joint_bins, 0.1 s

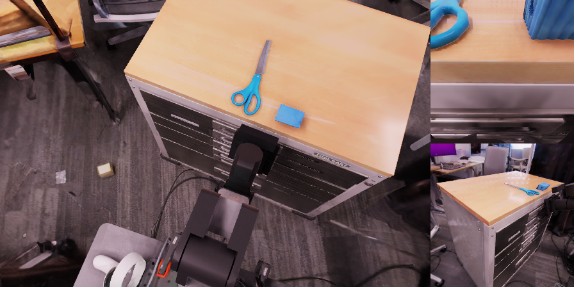R joints 6 120 47 46 2 1, 473 43 -118, 88 5 -47, 6 -100 0, 63. Camera 148 1 763, 31 16 -94, 45 -89 0

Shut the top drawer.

128 128 127 129 128 128 219
